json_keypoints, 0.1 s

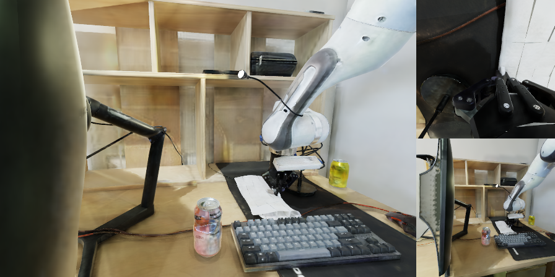R 691 18 27, 12 -4 -99, 13 99 -3, 9. Camera 129 380 339, 97 -17 -16, -17 -99 0
{"arm": {"points": [677.0, 23.5, 146.4, 689.2, 4.0, 27.7, 693.0, 32.4, 26.9]}}

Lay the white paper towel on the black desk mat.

{"arm": {"points": [678.3, 20.1, 143.1, 693.5, 7.8, 24.3, 695.7, 27.9, 24.2]}}
